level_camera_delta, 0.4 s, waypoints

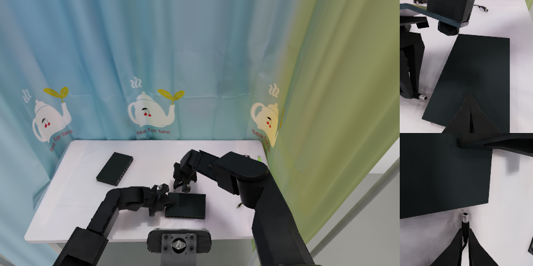R -80 878 583, -49 86 -16, -87 -49 2, 7. L -85 865 491, 81 54 21, 20 8 -98, 0. Camera 901, 2 70 72, 100 -3 0

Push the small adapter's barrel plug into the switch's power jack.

R504498503499502501493 L491525488493500505500
